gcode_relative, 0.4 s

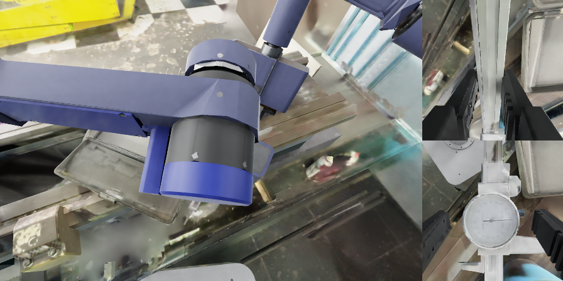R 590 -124 128, -32 23 -92, 53 85 3, 58. L 494 -62 113, 18 -10 -98, 53 85 1, 14. Base. Head -6 60. Camera 330 -9 491, 50 -10 -86, -9 -99 7

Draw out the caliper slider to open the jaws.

T1 G91 G1 X-3.2 Y2.0 Z-7.8 A-0.1 B-0.1 C0.0 S33.7
T2 G91 G1 X0.2 Y0.4 Z0.0 A0.1 B-0.1 C0.2 S0.0
